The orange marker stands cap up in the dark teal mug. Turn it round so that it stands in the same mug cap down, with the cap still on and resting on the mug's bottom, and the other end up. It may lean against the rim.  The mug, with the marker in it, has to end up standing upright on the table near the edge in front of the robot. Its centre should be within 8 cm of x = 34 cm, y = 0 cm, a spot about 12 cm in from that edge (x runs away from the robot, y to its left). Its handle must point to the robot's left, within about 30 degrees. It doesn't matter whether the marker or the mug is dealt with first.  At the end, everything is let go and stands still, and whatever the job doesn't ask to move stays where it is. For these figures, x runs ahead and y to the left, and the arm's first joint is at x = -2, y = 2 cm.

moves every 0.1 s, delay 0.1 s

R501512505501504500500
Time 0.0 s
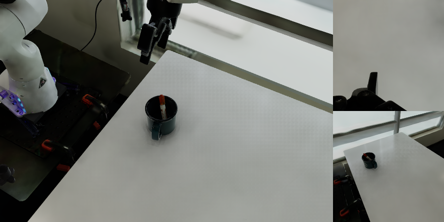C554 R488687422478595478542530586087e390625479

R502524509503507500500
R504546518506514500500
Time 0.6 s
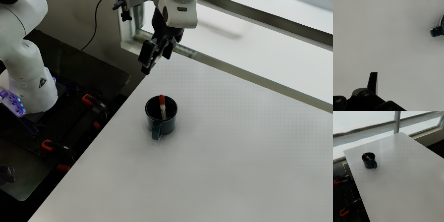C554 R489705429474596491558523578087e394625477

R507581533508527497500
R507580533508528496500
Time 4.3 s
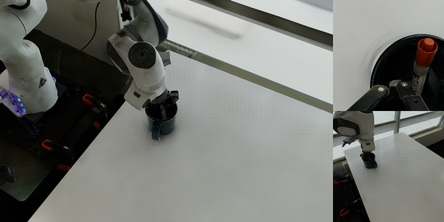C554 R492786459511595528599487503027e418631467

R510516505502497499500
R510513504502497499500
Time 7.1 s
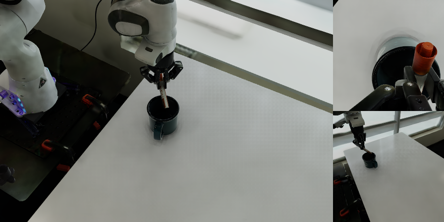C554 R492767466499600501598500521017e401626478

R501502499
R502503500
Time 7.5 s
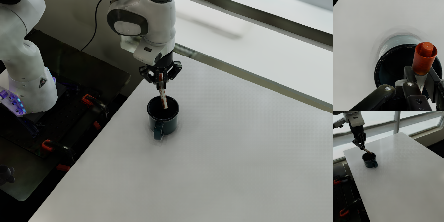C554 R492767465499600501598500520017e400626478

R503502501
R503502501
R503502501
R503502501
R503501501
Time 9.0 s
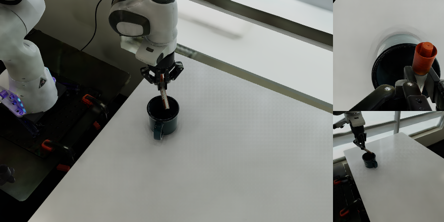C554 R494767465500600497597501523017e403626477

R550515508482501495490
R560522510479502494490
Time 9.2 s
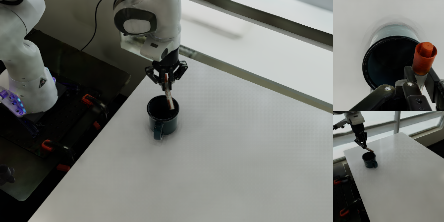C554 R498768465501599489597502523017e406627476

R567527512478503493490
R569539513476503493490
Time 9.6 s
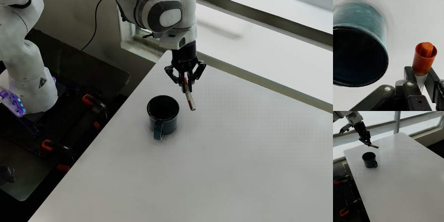C554 R518775466510592461597500524017e426635472

R540572507483503496490
R524568504489503498490
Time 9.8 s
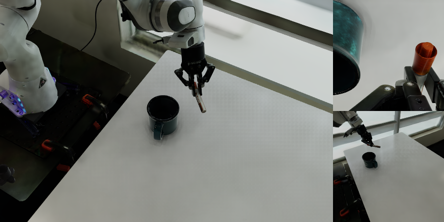C554 R524785468511587452597500524017e438642473

R514558501493503498490
R510540500496502498490
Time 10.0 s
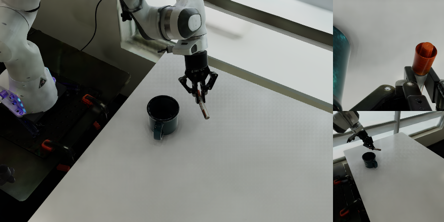C554 R526793468511585449597501523017e444648473

R507526500497502498490
R505515501
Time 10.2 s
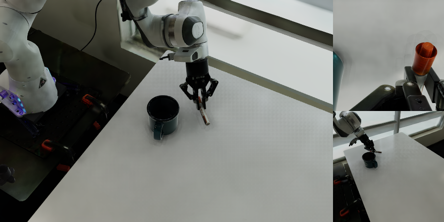C554 R527801467511584447598501522017e450653474

R503510503
R502508504
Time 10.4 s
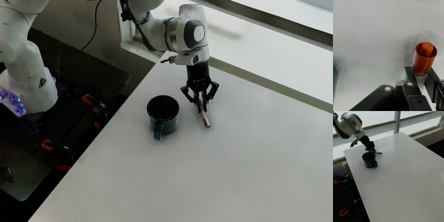C554 R528803467511584447598501522017e451655474

R501508504
R500505504
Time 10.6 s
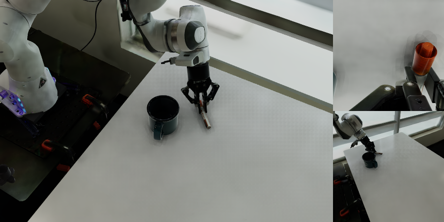C554 R528804467511584447598501522017e452656474

R500503503
R499503503499500499525
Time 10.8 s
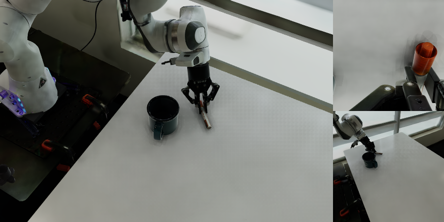C554 R528804467511584447598500522017e452656474

R498503503499500500525
R498493503501501500525
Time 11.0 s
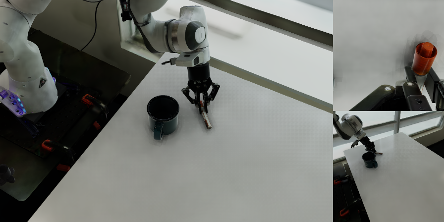C554 R528804467512584447598501522025e452657474

R498483503503501500516
R499480501512501502507
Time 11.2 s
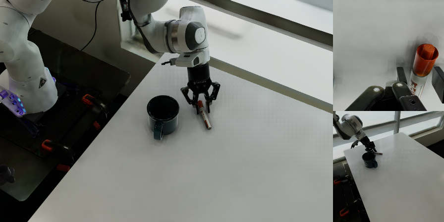C554 R528804467512584447598500522038e452656474

R497479499520501505500
R496483497530500507500
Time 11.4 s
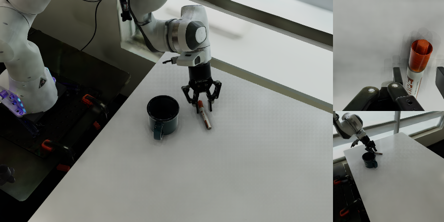C554 R529803467511586450598500521042e451656473

R494486494536499508500
R492489495537499507500
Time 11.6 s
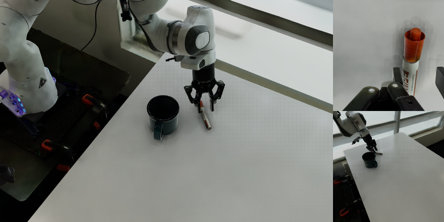C554 R530801466505594466598502520042e449654465

R492491497537498506500
R493493501536498506500
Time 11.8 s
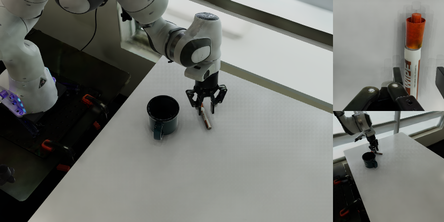C554 R530801463502598479598502519042e447653459

R495495505537498506500
R499498507537499505500
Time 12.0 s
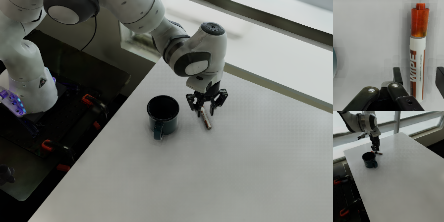C554 R528799461498600500598502520042e443654448

R502499506537499506500
R504499506532499505500
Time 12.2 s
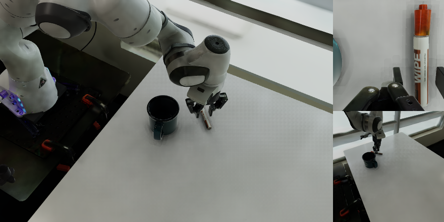C554 R527799461494598517598502520042e441657439

R507498508528499504500
R507497511519499502500
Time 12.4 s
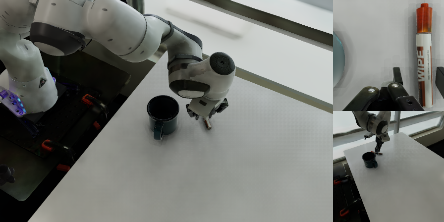C554 R527800459492595530598502521042e440662432

R506495513512499501500
R505494513507499500500
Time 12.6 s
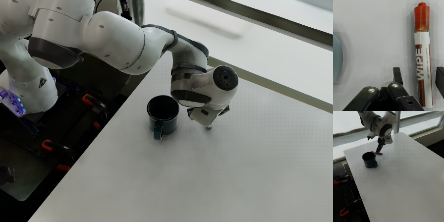C554 R528801459491593536598501521042e440665428

R503491512505499500500
R501491509504499500500
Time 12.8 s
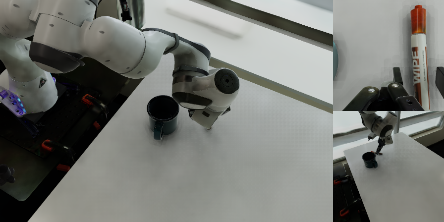C554 R529801461492593537598501521042e440666428

R500491507504499500500
R499493504
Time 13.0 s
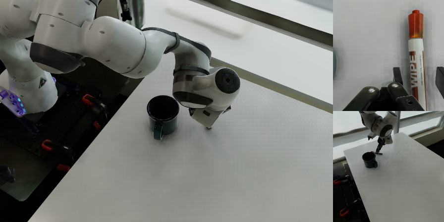C554 R529800462491592538598500521042e440666428

R498495502
R498497500
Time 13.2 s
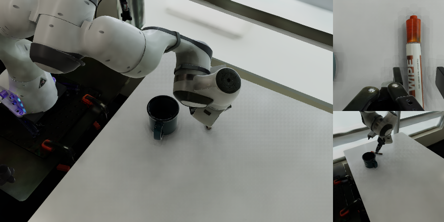C554 R529799463491591540598500522042e440666427

R498499500
hold
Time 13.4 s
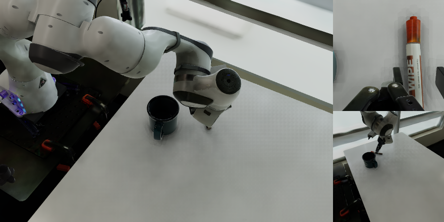C554 R529799462491591540598500522042e439666427

hold
hold
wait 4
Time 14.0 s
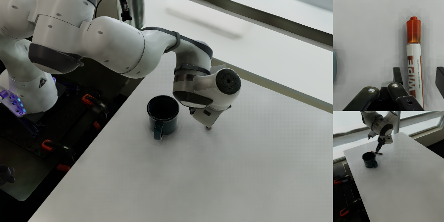C554 R529799463491591540598500522042e439666427

hold
hold
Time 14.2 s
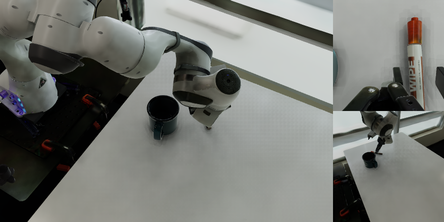C554 R529799463491591540598500522042e439666427

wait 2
R501506497
R502512495499499500500
R503516494
R504519493
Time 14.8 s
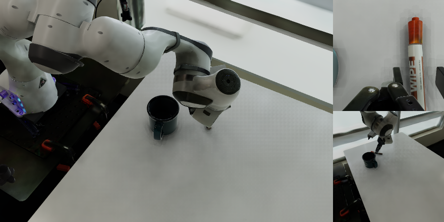C554 R528800462491591540598500522042e439666427

R505520494
R507520495
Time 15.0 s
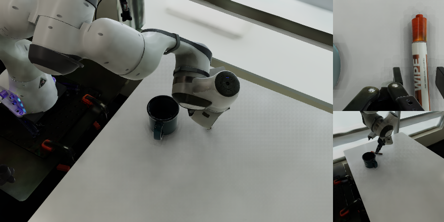C554 R527801462490591541598501522042e439667427

R510516495499498499460
R511513496498498499460
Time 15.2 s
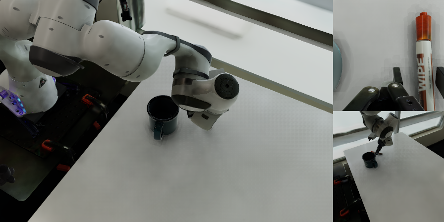C554 R527802462490591541598501522040e440667426

R511511496498498498462
R510510496498499499471
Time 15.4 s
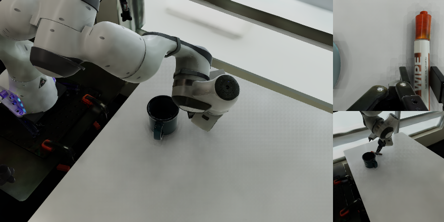C554 R527803462490591541597501523024e440668426

R509510495498499499481
R509510495498499499484
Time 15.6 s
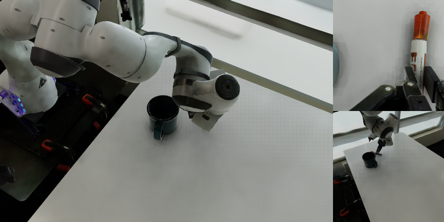C554 R528803462490591541597501523016e440668427

R507497496498499499484
R505485496499499499484
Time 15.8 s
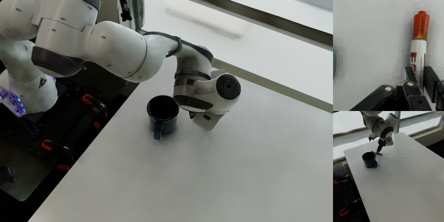C554 R529803461490591540597500523016e441668427

R497463495494500499490
R489442494490500498490
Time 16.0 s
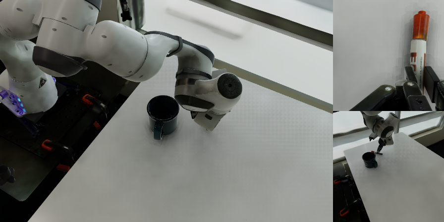C554 R531802461491591539597499523016e441667428

R478424493484500497490
R465414491479501497490
